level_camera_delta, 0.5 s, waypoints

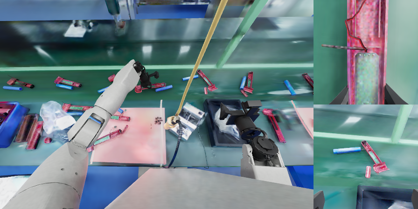R 353 457 237, 4 30 95, 99 -11 -1, 89. L -57 677 514, 34 94 5, 15 -1 -99, 33. Base. Head 0 62. Camera 748, 0 89 46, 100 0 0

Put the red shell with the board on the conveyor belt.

R500500500 L562532585501484501494 B500500500 E500500
